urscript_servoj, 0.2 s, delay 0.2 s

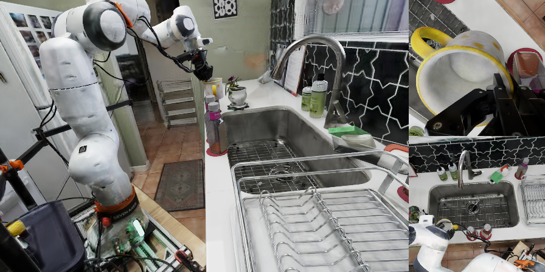R joints -29 3 45 -101 -15 107 22, 587 95 462, 11 -20 -97, 8 98 -19, 9. Camera -119 -617 675, 60 67 -44, 70 -71 -13
servoj([-0.5138, 0.0441, 0.7783, -1.7623, -0.2640, 1.8610, 0.3849])
rq_move(229)

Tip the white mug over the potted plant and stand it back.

servoj([-0.4073, 0.3652, 0.7872, -1.2097, -0.3697, 1.6341, -0.2219])
rq_move(255)
